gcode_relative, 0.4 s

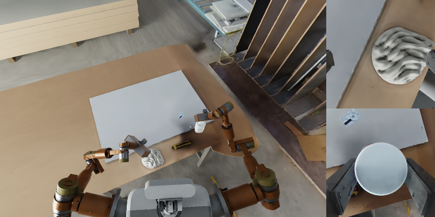R 515 -283 224, 42 4 -91, 10 -100 0, 36. L 353 126 160, 30 -30 -90, -71 -71 0, 84. Camera -103 29 1307, 55 -3 -83, -5 -100 0

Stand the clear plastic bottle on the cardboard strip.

T1 G91 G1 X-7.3 Y-93.8 Z-2.7 A0.0 B0.0 C0.0 S0.0
T2 G91 G1 X0.0 Y0.0 Z0.0 A0.0 B0.0 C0.0 S84.0
